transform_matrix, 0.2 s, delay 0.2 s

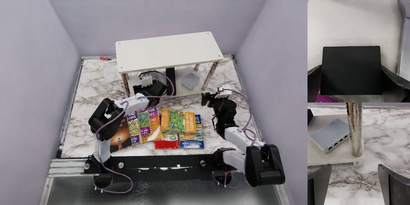R 345 -282 146, 99 7 -12, 7 -100 0, 78. L 407 92 88, 81 33 -49, 36 -93 -4, 86. Camera -146 52 945, 49 -2 -87, -3 -100 0
right matrix: 0.117 0.066 0.991 0.345 0.006 -0.998 0.066 -0.282 0.993 -0.002 -0.117 0.146; gripper: 0.078
left matrix: 0.470 0.360 0.806 0.407 0.143 -0.932 0.333 0.092 0.871 -0.042 -0.490 0.088; gripper: 0.086

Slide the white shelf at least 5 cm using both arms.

right matrix: 0.118 0.067 0.991 0.345 0.007 -0.998 0.066 -0.282 0.993 -0.001 -0.119 0.146; gripper: 0.077
left matrix: 0.415 0.371 0.831 0.368 0.139 -0.928 0.345 0.077 0.899 -0.028 -0.437 0.130; gripper: 0.087
